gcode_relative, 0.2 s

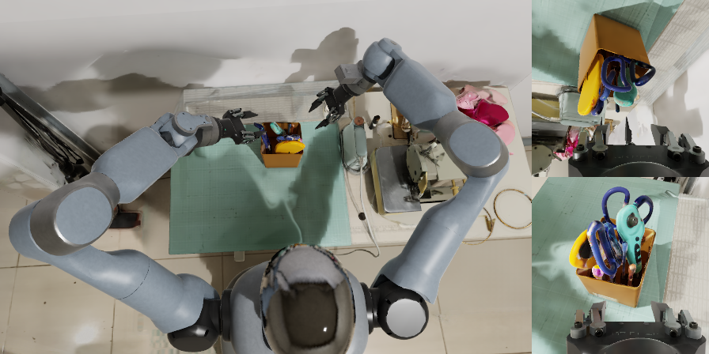R 555 -114 171, -14 51 -85, 97 25 0, 58. L 502 56 269, 37 -66 -65, 91 40 11, 54. Camera 37 49 1267, 29 0 -96, -5 -100 -1

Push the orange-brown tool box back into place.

T1 G91 G1 X-2.2 Y-3.2 Z-30.3 A3.6 B0.8 C1.2 S67.2
T2 G91 G1 X0.0 Y0.0 Z0.0 A0.0 B0.0 C0.0 S54.3
